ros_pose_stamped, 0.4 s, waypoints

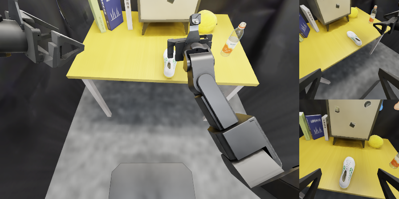R 657 -110 332, 97 4 -26, 7 -99 10, 99. L 513 230 437, 67 -52 -53, -61 -79 1, 99. Base. Camera 217 25 651, 50 -1 -87, 0 -100 1
right_pose: {position: {x: 0.6565, y: -0.1104, z: 0.3317}, orientation: {x: 0.791, y: 0.055, z: 0.609, w: 0.018}}
right_gripper: {position: 0.0994}
left_pose: {position: {x: 0.5131, y: 0.2298, z: 0.4367}, orientation: {x: 0.829, y: -0.279, z: 0.458, w: 0.158}}
left_gripper: {position: 0.0993}
base: {forward: 0.0000, left: 0.0000, turn_left: 0.000}

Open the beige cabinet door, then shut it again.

right_pose: {position: {x: 0.6048, y: 0.0055, z: 0.4528}, orientation: {x: 0.722, y: 0.099, z: 0.680, w: -0.082}}
left_pose: {position: {x: 0.5134, y: 0.2297, z: 0.4367}, orientation: {x: 0.828, y: -0.280, z: 0.459, w: 0.158}}
left_gripper: {position: 0.0991}
base: {forward: 0.0000, left: 0.0000, turn_left: 0.001}
